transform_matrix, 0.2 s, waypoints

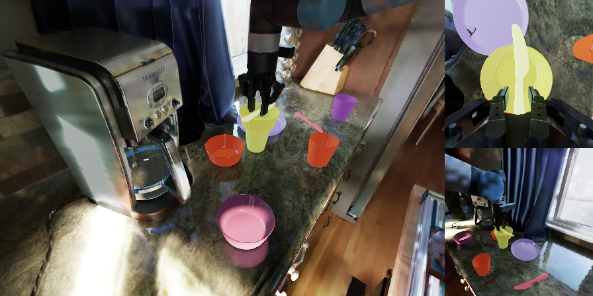R 553 32 152, 0 0 -100, -100 0 0, 32. Camera 251 516 429, 54 -59 -60, -74 -67 -1
matrix: 0.000 -1.000 -0.002 0.553 -1.000 0.000 0.002 0.032 -0.002 0.002 -1.000 0.152; gripper: 0.032

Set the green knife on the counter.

matrix: -0.001 -1.000 -0.002 0.552 -1.000 0.001 0.002 0.032 -0.002 0.002 -1.000 0.148; gripper: 0.000
